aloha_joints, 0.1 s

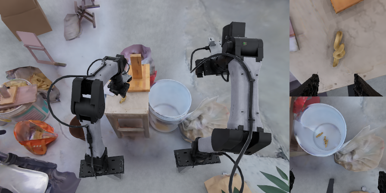R joints -12 78 100 -85 -5 -12, 277 -275 312, 46 -1 -89, 0 -100 1, 94. L joints -17 116 91 -67 0 13, 359 126 69, -3 2 -100, -50 -87 0, 43. Camera -141 19 834, 53 -3 -85, -10 -100 -2
[-0.289, 2.018, 1.581, -1.162, -0.006, 0.222, 0.46, -0.217, 1.361, 1.740, -1.480, -0.085, -0.203, 1.00]

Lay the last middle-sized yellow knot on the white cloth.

[-0.301, 2.021, 1.591, -1.154, 0.000, 0.225, 0.46, -0.217, 1.361, 1.740, -1.480, -0.085, -0.203, 1.00]
